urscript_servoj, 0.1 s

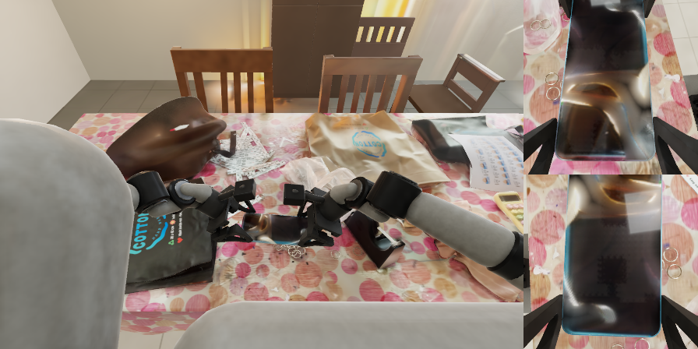R joints -12 50 -41 -135 -12 49 -57, 399 -33 134, 3 49 -87, 100 -6 0, 77. L joints -30 63 -56 -109 17 1 -48, 410 93 133, -4 -72 -69, -100 6 -1, 77. Torso joints 697. Base. Camera 64 61 657, 70 0 -71, 1 -100 0
servoj([-0.2020, 0.8718, -0.7199, -2.3580, -0.2176, 0.8621, -0.9959]) # right
rq_move(38) # right
servoj([-0.5226, 1.0976, -0.9692, -1.8941, 0.2882, 0.0179, -0.8382]) # left
rq_move(38) # left
set_torso([0.697])
set_base([0.000, 0.000, 0.0000])

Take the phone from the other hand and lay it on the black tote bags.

servoj([-0.2100, 0.8690, -0.7226, -2.3565, -0.2128, 0.8635, -1.0101]) # right
rq_move(102) # right
servoj([-0.5226, 1.0968, -0.9695, -1.8944, 0.2833, 0.0180, -0.8382]) # left
rq_move(76) # left
set_base([0.000, 0.000, 0.0002])
